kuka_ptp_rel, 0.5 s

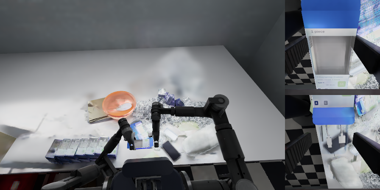R joints 10 89 -7 -83 101 88 -5, 374 -101 244, 0 -7 -100, 100 -8 0, 72. L joints -118 -111 140 -107 -21 131 -154, 388 60 183, -1 -18 -98, 100 -7 0, 69. Camera -88 20 1280, 67 -3 -74, -6 -100 -1

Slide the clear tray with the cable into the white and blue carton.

R: PTP_REL {A1 -2.68, A2 -21.36, A3 2.70, A4 -17.54, A5 -2.05, A6 -15.49, A7 -3.39}
R: GRIP(42.1)
L: GRIP(62.8)
